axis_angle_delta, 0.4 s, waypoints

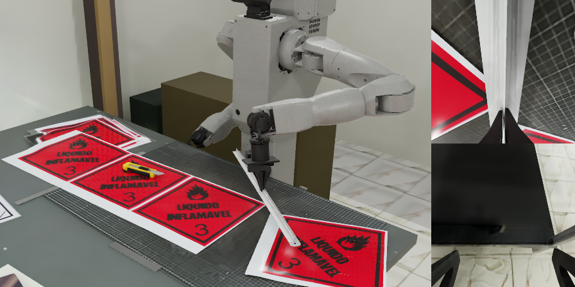R 303 -299 -228, 78 -10 -62, 0 -99 16, 90. L 516 385 51, 10 18 -98, -84 55 2, 3. Base. Head 5 52. Camera 1679 1314 851, -66 -64 -40, -70 72 0

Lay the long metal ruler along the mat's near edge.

right gripper: 8.9
left position: -6.2 -1.9 0.0; rotation: 0.01 -0.01 1.00 19.6; gripper: 0.0
base: 0.0 0.0 0.0
